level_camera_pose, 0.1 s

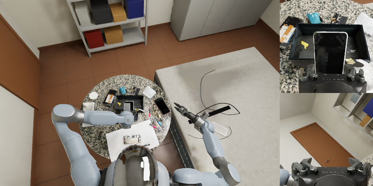R 256 1034 486, -82 -26 50, 18 71 68, 94. L -87 1151 485, -1 85 53, 100 0 1, 75. Camera 1235, 0 87 49, 100 0 0
R564758371418474550518571568094 L478788371499585553600500501075

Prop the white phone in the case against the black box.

R564758371418473550518571568095 L478791371500585552600500501059
